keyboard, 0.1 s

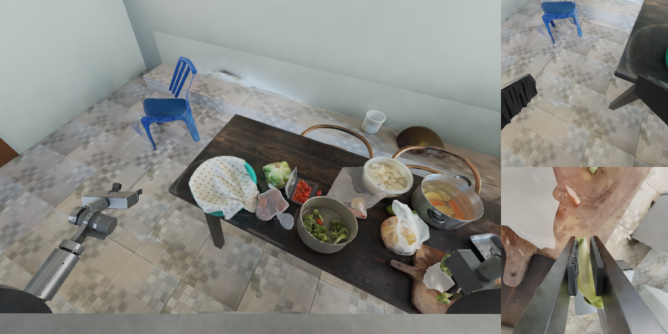R 691 914 177, 0 99 -14, 2 -14 -99, 11. L -528 865 572, 1 67 74, 100 2 -3, 96. Base. Camera 1028, 0 77 63, 100 0 0

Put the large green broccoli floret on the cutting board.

R> d15 f12 s11 x2 B 0 0 -0.1
